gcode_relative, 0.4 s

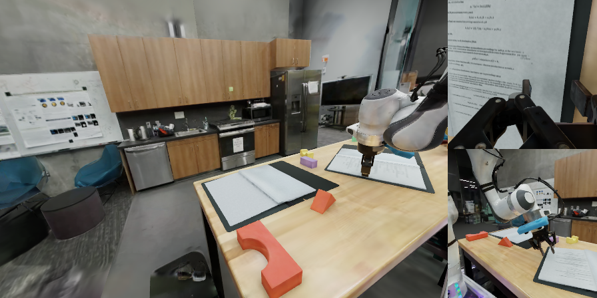R 321 -304 32, 7 -39 -92, -18 90 -40, 45. Camera 152 499 369, 81 -51 -30, -56 -82 -10

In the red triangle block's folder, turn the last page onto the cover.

G91 G1 X1.1 Y-3.3 Z-4.2 A0.0 B0.0 C0.0 S45.0
